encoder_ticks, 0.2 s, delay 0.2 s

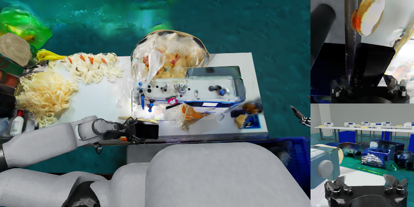R joints -117 45 99 86 51 -6 -73, 303 -580 231, 86 44 -26, 46 -89 1, 88. L joints 122 17 -56 -138 128 -19 -16, 228 75 58, 6 -61 -79, 99 11 0, 76. Camera 106 29 945, 28 -1 -96, -4 -100 0
721,2563,3179,3026,2632,1981,1215,88,3437,2236,1410,474,3507,1828,1864,76

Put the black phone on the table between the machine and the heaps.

721,2563,3179,3026,2632,1981,1215,88,3371,2135,1457,491,3585,1815,1756,60
